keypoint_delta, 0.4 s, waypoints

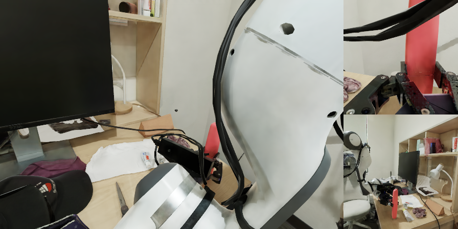R 153 335 441, 58 1 81, 81 -2 -58, 42. Camera 440, 4 43 90, 100 -9 0

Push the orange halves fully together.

R501526498530512477465513525
